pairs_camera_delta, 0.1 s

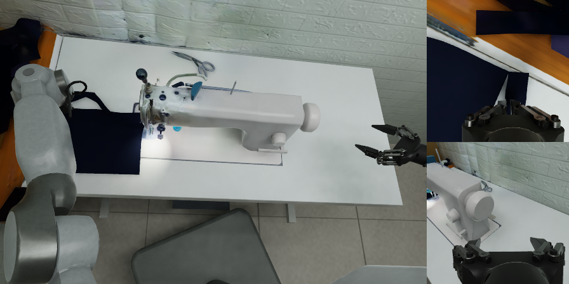R 411 -17 799, -66 -34 67, 70 -60 39, 89. L -447 -124 904, -30 -1 95, -32 -94 -11, 9. Camera 865, 15 -36 -92

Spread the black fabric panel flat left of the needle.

L: position x=+4 y=+7 z=-4 rotation rx=-2.4 ry=+0.6 rz=-0.6 grip=-9
